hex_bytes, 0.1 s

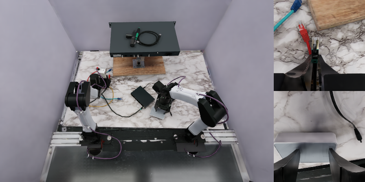R 167 897 350, 1 100 5, 94 0 -35, 50. L -224 908 604, 31 41 86, 95 -17 -27, 10. Camera 933, 0 87 49, 100 0 0

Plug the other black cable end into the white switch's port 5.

7FE7F98008008008007158508107D4800800800FFF
